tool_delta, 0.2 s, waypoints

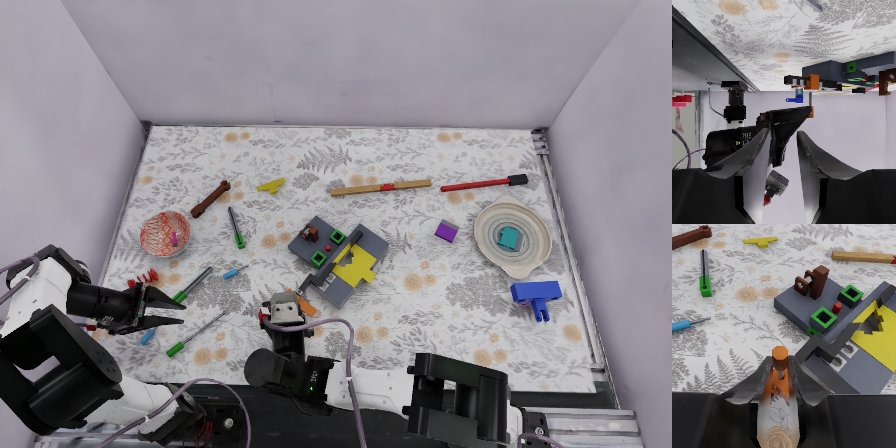R -98 792 241, -11 14 98, 99 -7 12, 11. L -318 779 200, 64 77 -1, 1 1 100, 23. Camera 909, 0 89 46, 100 0 0

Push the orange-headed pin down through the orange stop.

R499504502502499507489 L500500500500500500501
